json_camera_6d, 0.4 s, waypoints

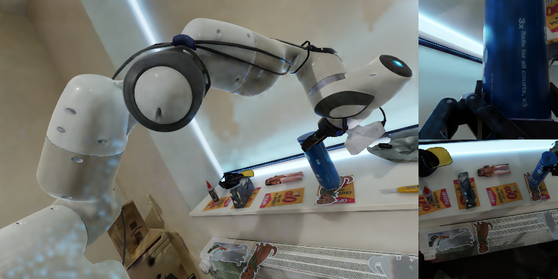R 387 19 644, 3 50 86, -87 44 -23, 73. Camera 400, -45 -89 -4
{"arm": {"position": [0.387, 0.019, 0.644], "rotation": [0.501, 0.741, -0.447, -0.865, 0.444, -0.233], "gripper": 0.073}}

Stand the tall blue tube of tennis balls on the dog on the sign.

{"arm": {"position": [0.391, 0.020, 0.646], "rotation": [0.500, 0.740, -0.450, -0.866, 0.441, -0.237], "gripper": 0.033}}
